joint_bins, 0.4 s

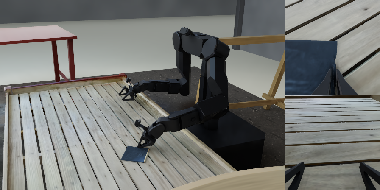R joints 5 5 -2 -104 -4 -1 33, 435 -247 51, 92 -5 -40, -5 -100 1, 99. L joints 30 -43 -24 58 42 -37 -39, 531 381 16, 55 -35 -76, -52 -85 1, 9. Camera 1004 1679 794, -33 -88 -34, -94 35 0

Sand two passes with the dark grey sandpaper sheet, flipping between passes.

128 128 128 128 128 128 128 254 140 119 127 92 121 105 148 0
